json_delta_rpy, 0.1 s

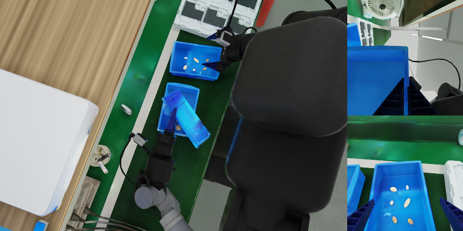R 216 -264 124, 81 13 -57, 15 -99 -2, 103. L 247 11 240, 14 -98 11, 3 11 99, 7. Camera 204 133 1077, 5 -13 -99, -94 -34 0

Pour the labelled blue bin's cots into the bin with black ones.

{"left": {"position": {"x": -3.1, "y": 1.5, "z": -0.8}, "rotation": {"roll": 2.5, "pitch": -2.8, "yaw": 0.5}, "grip": 0.00}}
